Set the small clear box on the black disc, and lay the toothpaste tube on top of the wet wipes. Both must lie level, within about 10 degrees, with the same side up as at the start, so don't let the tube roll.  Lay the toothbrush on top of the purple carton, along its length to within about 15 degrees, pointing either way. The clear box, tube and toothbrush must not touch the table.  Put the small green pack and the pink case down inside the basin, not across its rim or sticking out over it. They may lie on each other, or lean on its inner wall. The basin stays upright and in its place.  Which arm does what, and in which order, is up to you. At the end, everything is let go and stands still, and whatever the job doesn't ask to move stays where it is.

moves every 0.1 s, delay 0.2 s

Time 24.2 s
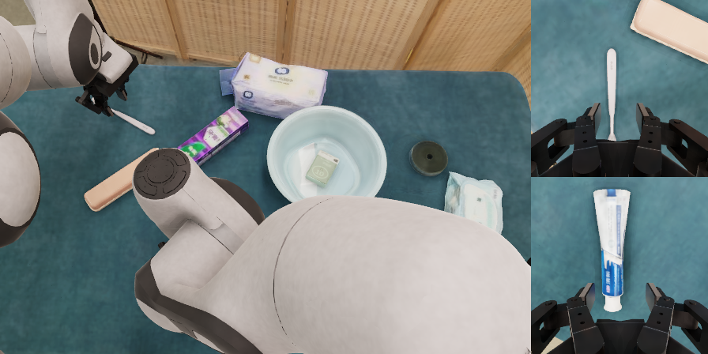C567 R471689294501600498581500558058e539550240 L415691373499600498452498412041e430565275

R486508506 L500506510
R488506507 L501505508
R488506507 L501504508
R489506507 L501504507
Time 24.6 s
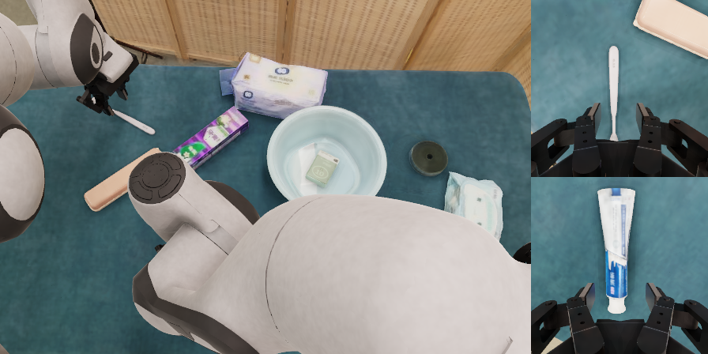C567 R469690294501600498581500558058e538551241 L415693374499600498452498412041e429566277

R489506507 L501503507
R490506506 L500503506
R493504504 L500503504
R496502502 L500502502
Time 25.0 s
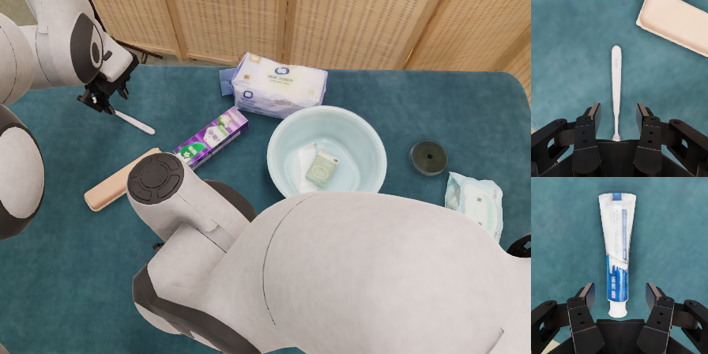C567 R468691295501600500582500558058e537551242 L415693375500600499452499413041e429566277

hold
hold
R501498500
R502498500
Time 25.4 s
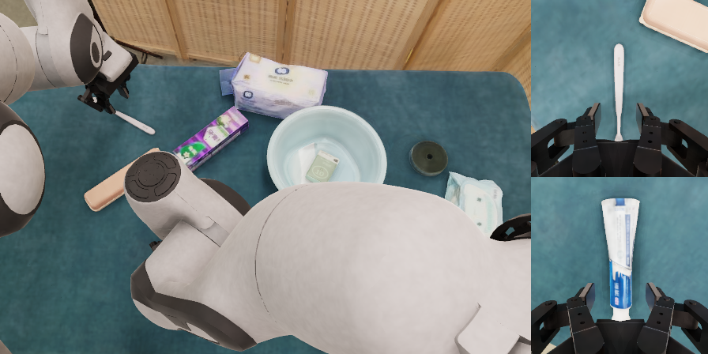C567 R466692295500600499582501557058e536552244 L415694376501600500451500413041e429567278

R502498500
R502499500
R502499500
R502499500
R502499500
R502499500
R502508499 L500508499
R502517499 L501517499
R501526499 L501527499
R501533499 L501533499
R501533500 L501532499
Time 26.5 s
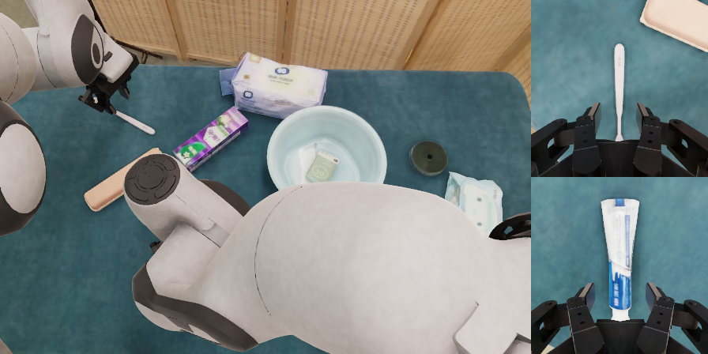C567 R466693295500600500582500558058e536553245 L415695376501600500451500413041e429568279

R500531501 L501528499
R500526501 L500522500
R498522501 L500516501
R497518502 L500513501
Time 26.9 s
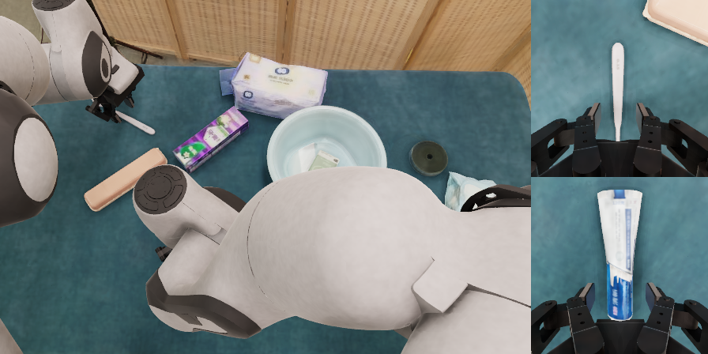C567 R467701295500600500582500558058e533555250 L415704376500600499451500413041e428571282

R497516502 L500512502
R497516502 L500512502
R497516503 L500512502
R496513503 L501510503
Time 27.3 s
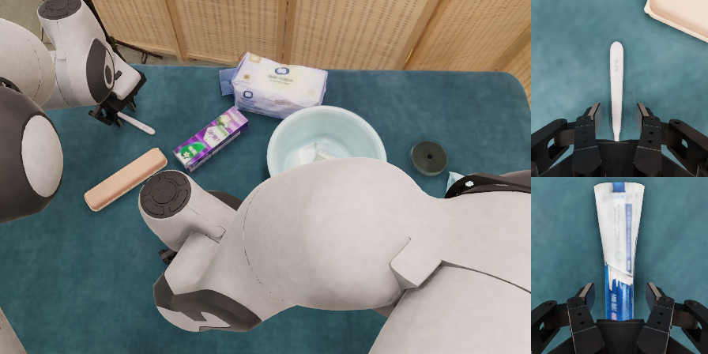C567 R467705295500600500582500558058e532557253 L415708375500600499451500413041e428573284

R496511503 L501507503
R496509503 L500505503
R497508503 L500503503
R497507503 L500503503
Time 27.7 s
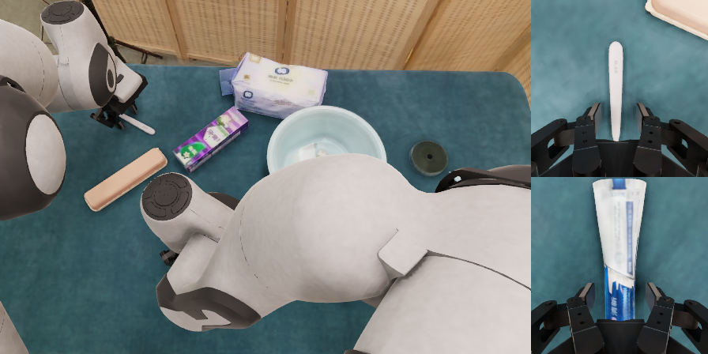C567 R467707294500600500582501558058e531558254 L415710375500600499451500413041e428574285

R498507503500500500460 L500503503500500500460
R498507503500500500460 L500503503500500500460
R498507503500500500460 L500503502500500500463
R498507503500500499460 L500502501500500500473
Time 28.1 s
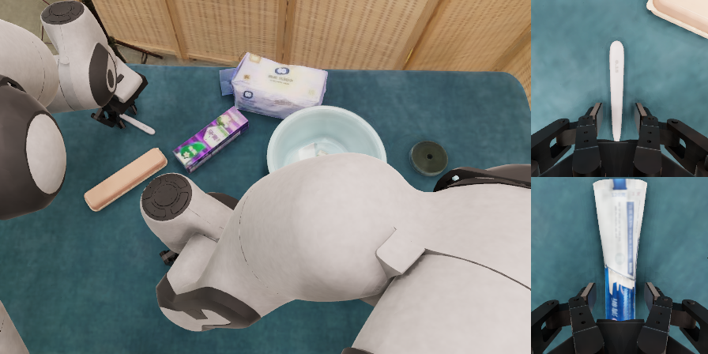C567 R467707295499600500582501558050e531558254 L415710375500600499451500413032e428575285

R498505502500500499464 L500501500500500500482
R499505501500500500465 L499501499500500500489
R499505501499500500465 L499501499500500500489
R499505500 L499501499500500500489
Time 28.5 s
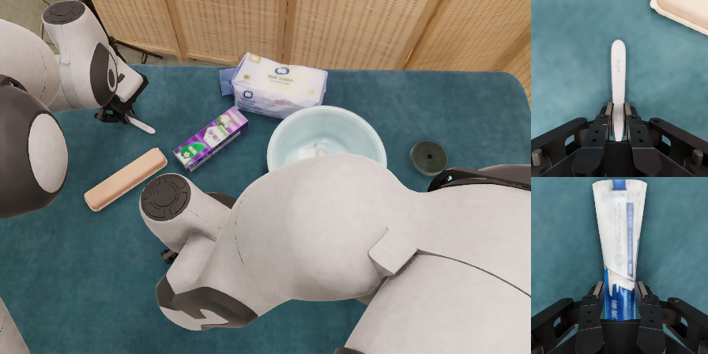C567 R467707295500600500582500558035e530559254 L415711376500600500451500413011e428575285

R499505500
R500505500
R500505500
R500505500
R500505500
R500505500
R500505500
R500505500
R500505500
R501490500
R501475500
R502474500
R511462500
R521453499
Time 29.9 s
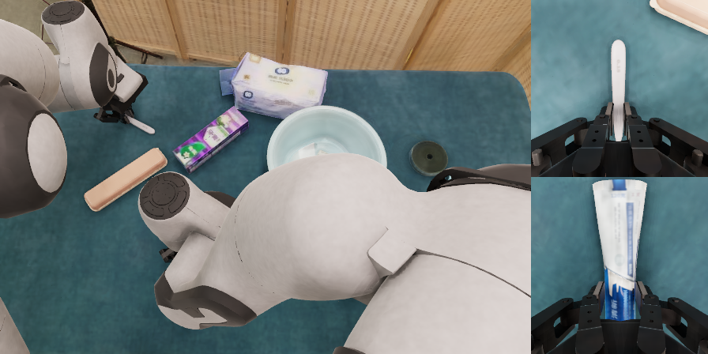C567 R466707296499600500582501557035e530558254 L415711376501600500451500413011e428575285

R522458498
R531459497500500498490
R539461495
R547463494500502499490
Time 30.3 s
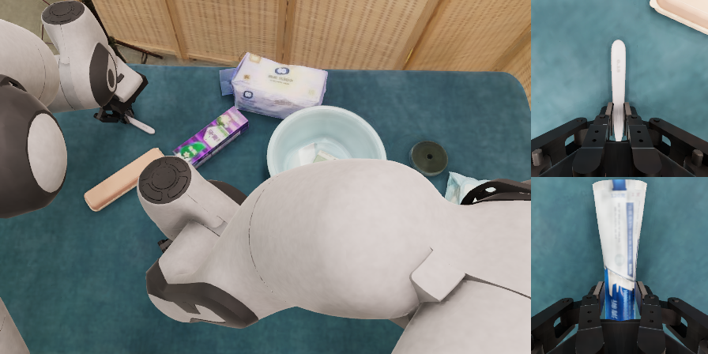C567 R467699298498600500583501556035e534555250 L415711376501600500451500413011e428575285

R552464494500504499490
R556466494500505499490
R557468494500506499490
R557470494500506499490
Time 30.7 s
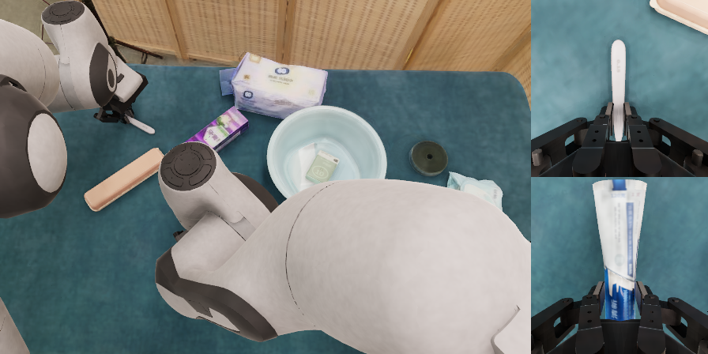C567 R477692300499600500585501552035e540551242 L415711376501600500451500413011e428575285

R557472495500506499490
R557474495500507499490
R557476495500507499490
R557478494500507499490
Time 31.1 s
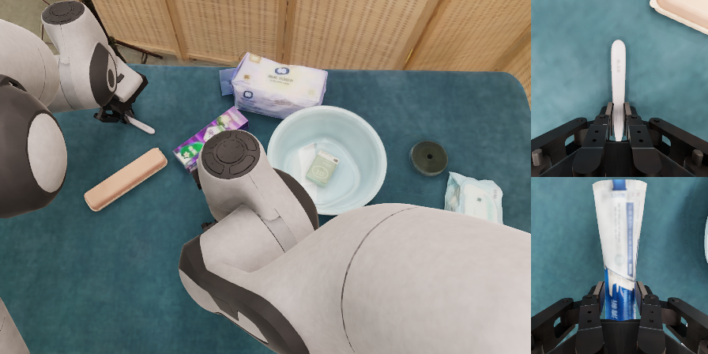C567 R490686301499600500589501545035e546547233 L415711376501600500451500413011e428575285

R556479493500507500490
R556480493500507500490
R555481493500507501490
R554482493499507501490
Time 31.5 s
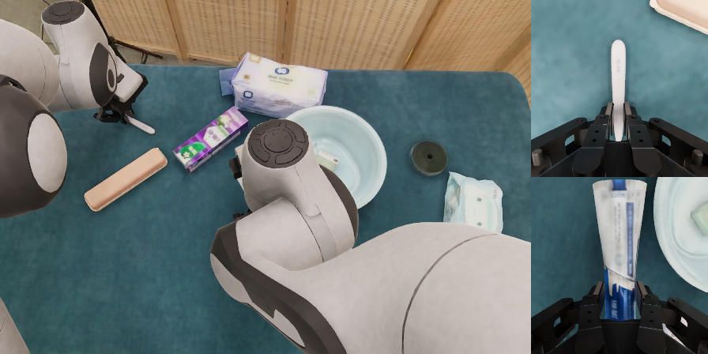C567 R505682304500600501593500537035e550546225 L415711376501600500451500413011e428575285

R553483493499507501490
R553484493499507501490
R552485493500507501490
R552486492500506501490
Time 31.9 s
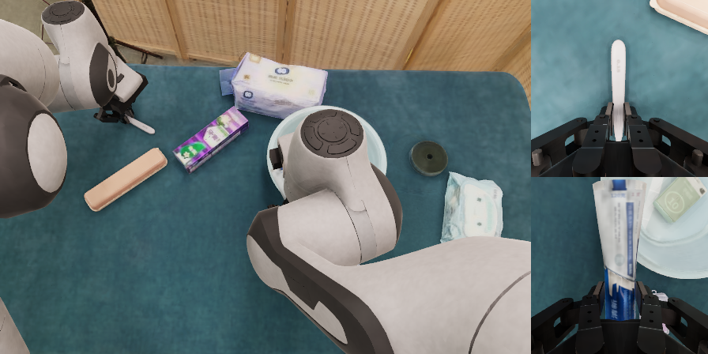C567 R520679305500600500596500528035e554545219 L415711376501600500451500413011e428575285

R552487492500506500490
R552488492500506500490 L503486498
R552489493500506500490 L505472498
R552490493499506500490 L516464495500494500490
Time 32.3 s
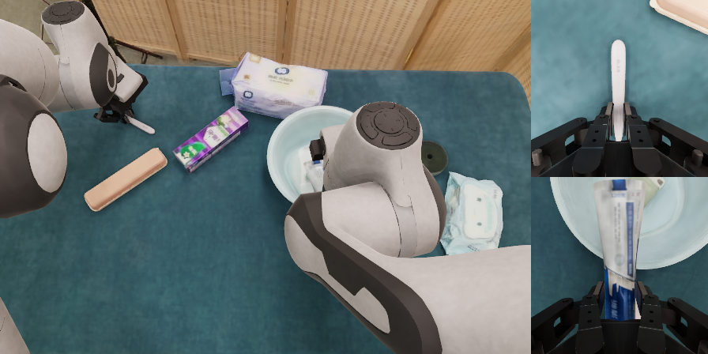C567 R534677307499600501598500519035e556545215 L415711376501600500451500413011e428575285

R551491493499506500490 L526456493500488500490
R550491493499506499490 L535456489499480500490
R549492493500506500490 L540458485498476500490
R548492493500506500490 L540463483498473501490
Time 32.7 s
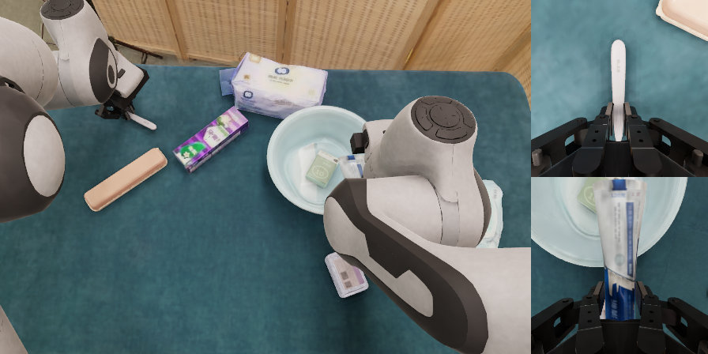C567 R549676309500600501600500510035e558545213 L418706377501600501456502410011e429573283

R548492494500505500490 L538467482498472501490
R548493496500505500490 L536470481498471501490
R547493498500505500490 L535471481498470500490
R547495499499506500490 L535472481498470500490
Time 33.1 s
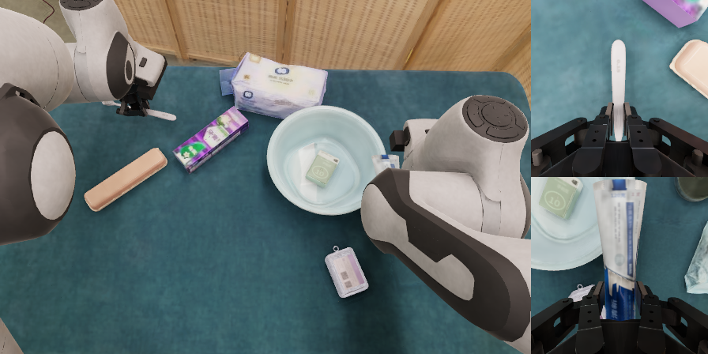C567 R563676309500600501600500501035e559545213 L429700375501600502479502402011e434568279

R547497501499506500490 L535472482498470500490
R547500501499506500490 L536473482498470501490
R547501502499506501490 L537474482498471501490
R547503503499505501490 L537476482498471501490
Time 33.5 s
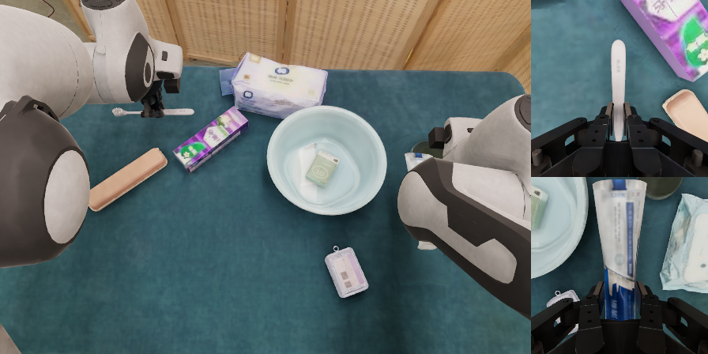C567 R578676310500600501600500491035e560545215 L440697373501600502506502400011e439566276

R547504504500505500490 L537477482498471500490
R546506505500504500490 L536478482498470500490
R546508505500503500490 L536479482498470500490
R545511506 L536481482498470500490
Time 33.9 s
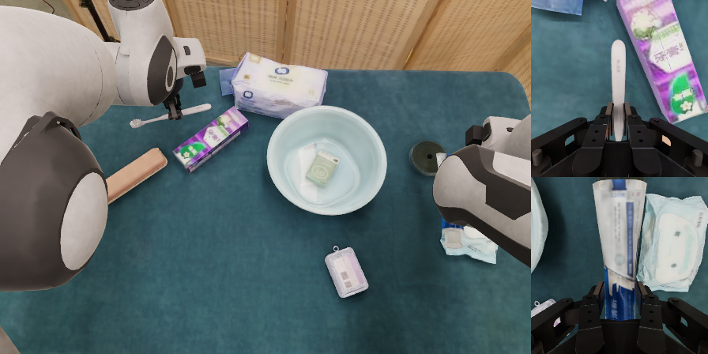C567 R592677311500600501598500483035e563545220 L451695370501600502533502405011e444564273

R544514506500500501490 L537483482498470500490
R530510505 L526483485498478501490
R523514505 L525488485499484501490
R517515505 L524491486499488501490
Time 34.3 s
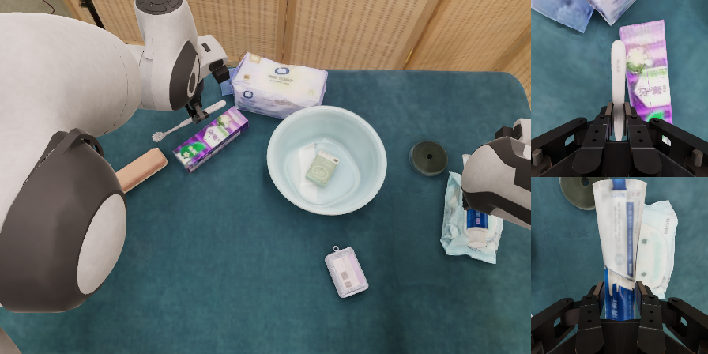C567 R606681312501600500598499479035e566546228 L461694368501600502557501418011e448563271

R515515505 L524493486499489501490
R511511503 L518492490499492501490
R506510502 L512496493500494500490
R502509502 L506500496500495500490
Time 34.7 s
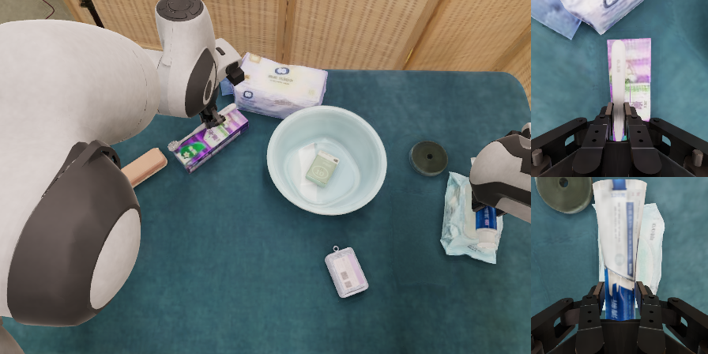C567 R612686313502600499598498479035e568547236 L468695365500600501565500424011e451563270

R499509502502499502490 L503503498500496501490
R498508501502499502490 L503504499500496501490
R498507501502499502490 L504503500501496501490
R497506502502498502490 L505502500501497500490
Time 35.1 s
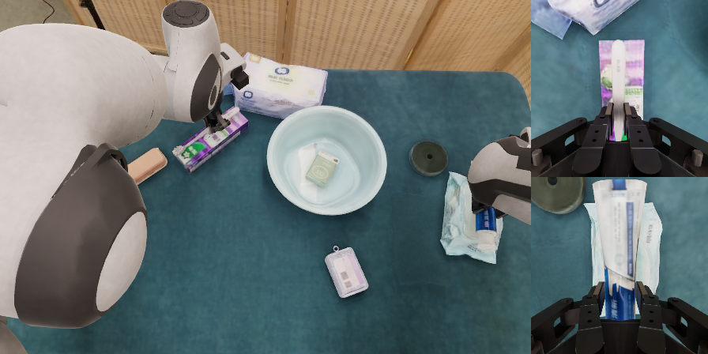C567 R614690313502600499598498479035e569549240 L470697363500600500566500425011e452564271

R497506502502498502490 L506501500501497500490
R497505502502498502490 L507501500
R496502502502498502490 L507498500
R496499502502499502490 L507495500
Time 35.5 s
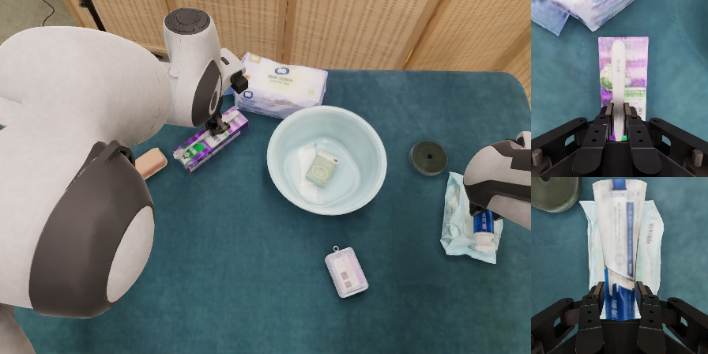C567 R614693313502600499598498479035e570550243 L469700363500600500567500425011e452565272

R495498502502499503490 L507495500
R495498502502499503490 L507495500
R495498502502499503490 L507495500
R495498501502498502490 L507495500
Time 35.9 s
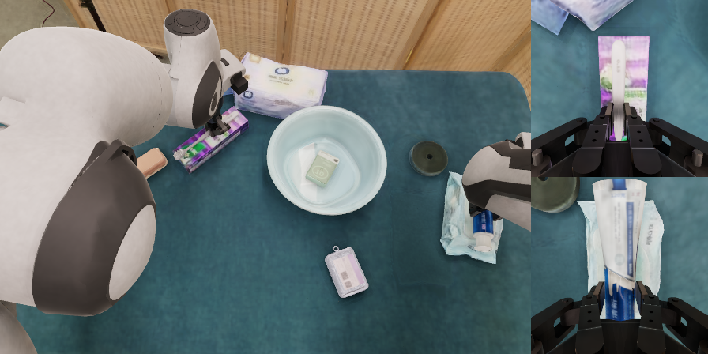C567 R615694313502600499598498479035e570550244 L469701363500600500567500426011e453565272

R495498501 L506495500
R496498500 L503496500
R498498500 L498496501
R499498499 L494496502
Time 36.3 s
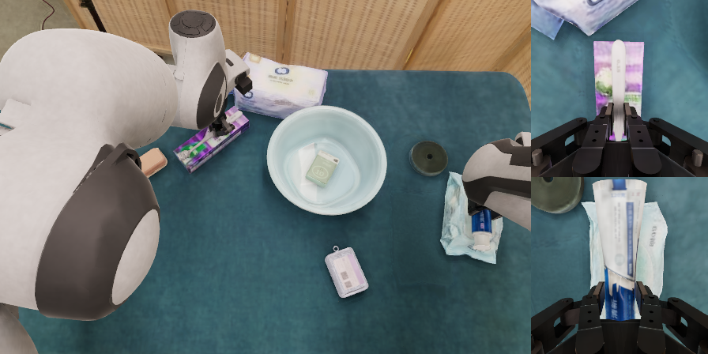C567 R614694314501600500598499480035e570550244 L472700363500600501568500427011e453565272

R499498498 L494496502
R499498498 L496497500
R498498498 L499498499
R498498498 L500499498
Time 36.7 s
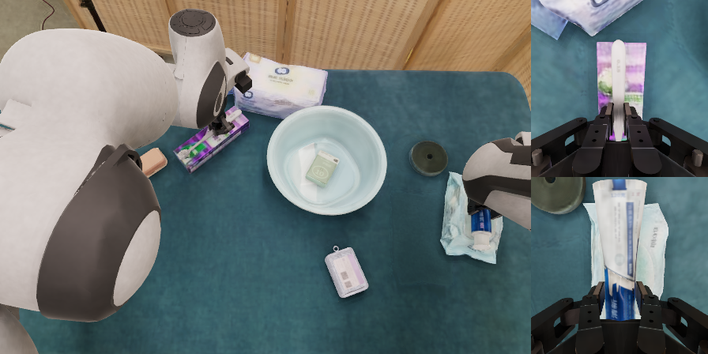C567 R614694314500600500598500480035e570550244 L471700363500600501569501427011e453565272

R498498499 L500500498
R499498499 L500500498
R499498499 L500500498
L500500498
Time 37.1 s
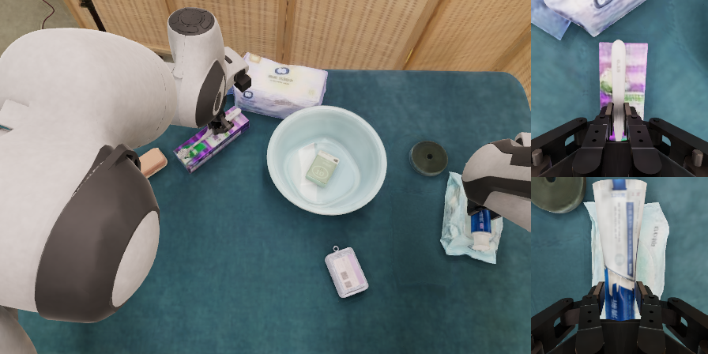C567 R614694314500600501598500480035e570550244 L471699364500600502569501427011e453565272

L500500498
hold
hold
hold
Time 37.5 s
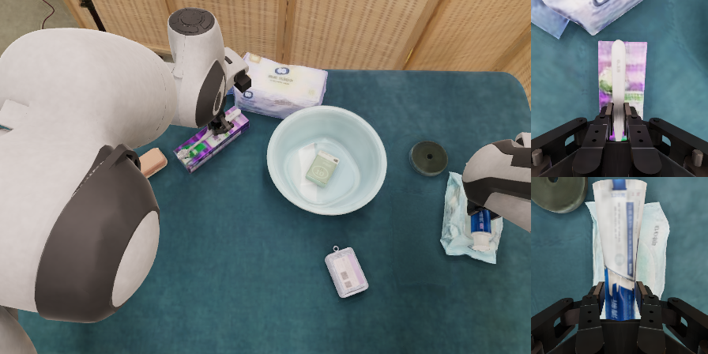C567 R613693313500600501598500480035e570550243 L471700363500600501569501427011e453565272

hold
R501500500500500500521 L500499500500500500522
R501500500500500500521 L500499500500500500522
R501499500500500500521 L499499500500500500522
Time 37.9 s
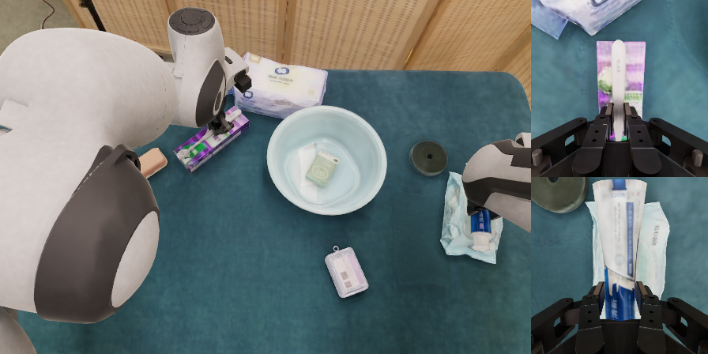C567 R613693313500600501598500480035e570550243 L471699363500600501568501427011e453565272

R501499500500500500515 L499499500500500500512
R501483500499500500506 L499488500
R500468500 L498477499
R491459495499500500528 L491472496
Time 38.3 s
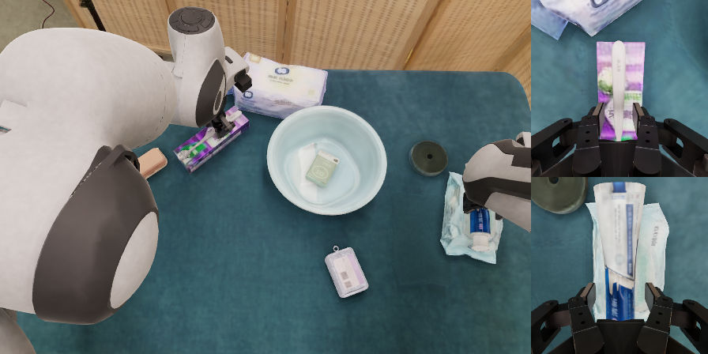C567 R613693314500600501598500480056e569549242 L471699363500600501568500427033e453564271

R482456491499501500528 L484470492
R470466484498498501526 L475477487
R459478479496495501516 L468484481
R451490476495493501507 L465490478500501501500
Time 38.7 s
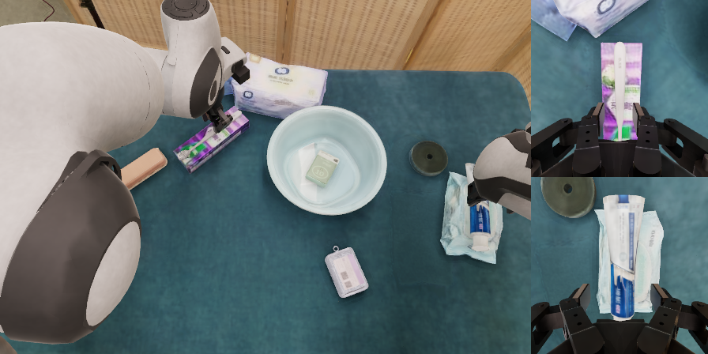C567 R612683314500600502598500482072e567547234 L470692363501600501568500427033e451561268

R448497476495491500500 L464494477
R449502476495490500500 L465496477
R450503476495490500500 L466497478501502501500
R452504476495490499500 L466498479
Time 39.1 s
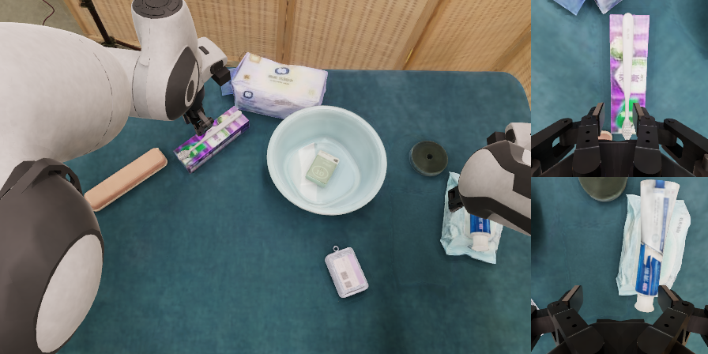C567 R599679309499600500600501491084e564545223 L460688358501600500568499426033e446557263

R452504477495490499500 L466499480
R453505477495489499500 L466500481502502500500
R453505477495489499500 L466500482503502500500
R454506477495489498500 L466501483503502500539
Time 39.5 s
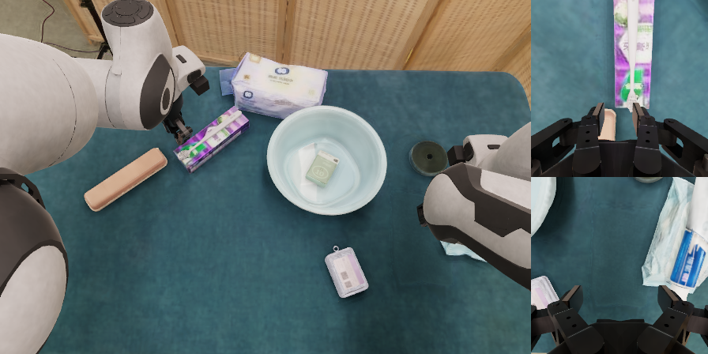C567 R585681304499600497600501504084e562545218 L451687352500600498567498425033e442554259

R454507477495490498500 L467502483503501501539
R455508477495490498500 L467502482503501501536
R455508478495490498500 L467503483503502501527
R455509478495490498500 L467504483503502501517
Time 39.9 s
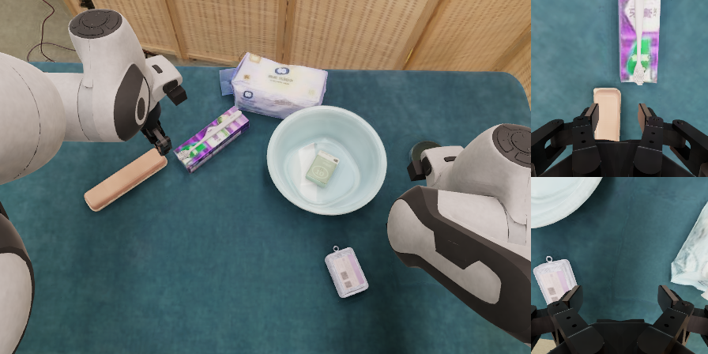C567 R572684298500600493599501517084e560545214 L441688347501600498566498425050e439552256

R455510479495490498500 L467504483503502500508
R467507484496493499500 L476503488503501500500
R469507486497495499500 L478503490503501501500
R471508488498497500500 L481504491503500501500
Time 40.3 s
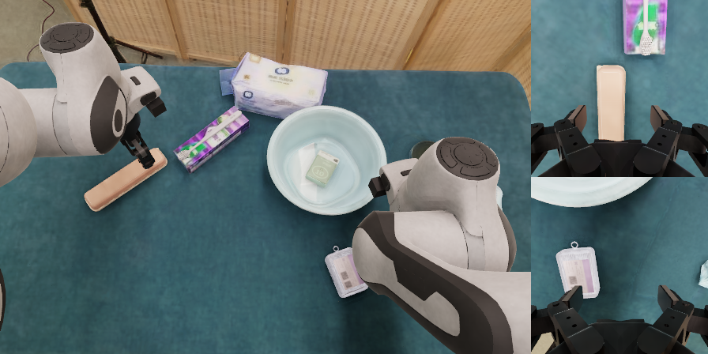C567 R559687293503599490596500529084e559545213 L432689341501600497564498423072e436551253

R471508488498498500500 L481504492503500501500
R477507491 L484504494503500501500
R480508493 L485504496503500501500
R482509495 L487504497503500501500
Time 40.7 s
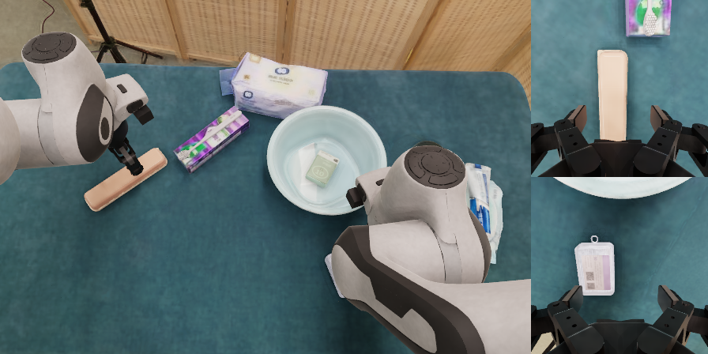C567 R552689289504599488594500535084e559545213 L427690338501600497564498423072e435551252

R482510495 L488505497503500501500
R483511496 L489505498503500501500
R484511496 L489505498503500501500
R485511496 L490505499503500501500
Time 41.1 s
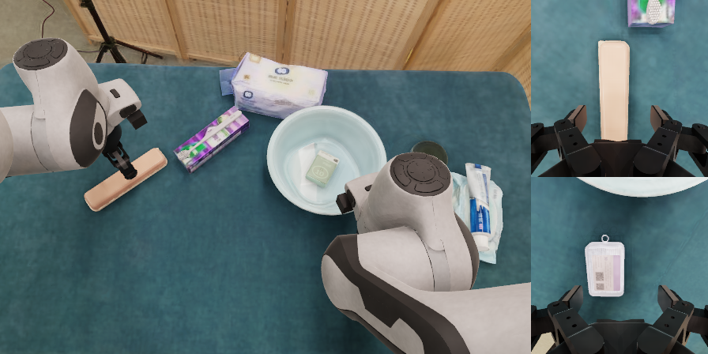C567 R549690287505599488593500536084e558545213 L424691337501600497564498423072e434551252

R485510496 L490505499
R485510497499502500500 L490505499
R487508498 L491504500
R490507498 L493503501
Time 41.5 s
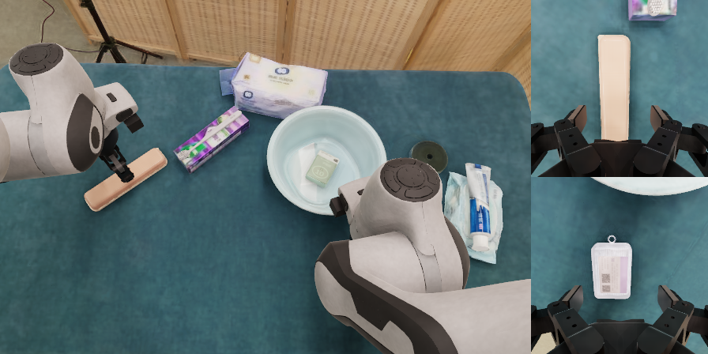C567 R546692286505599488593500536084e558545215 L423692335500600498564498423072e433551252

R492506499 L494502502
R492505499 L495502503
R492504499 L495502503
R492504499 L495502503
